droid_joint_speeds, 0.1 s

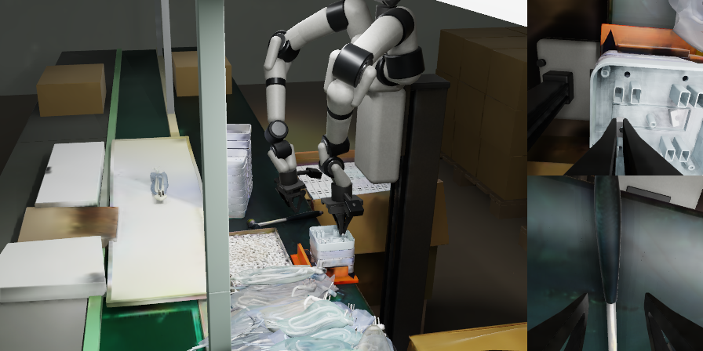R joints -63 29 -113 -91 -52 -22 -38, 212 -110 58, -16 -4 -99, -21 98 0, 45. L joints -78 37 -131 -115 -125 -43 -13, 150 201 120, -1 14 -99, 100 5 0, 5. Camera 679 1745 944, -18 -91 -38, -98 20 0

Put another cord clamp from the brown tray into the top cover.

[0.00, 0.00, 0.00, 0.00, 0.00, 0.00, 0.00, 0.49, 0.06, -0.02, 0.00, 0.06, -0.01, 0.02, -0.01, 1.00]
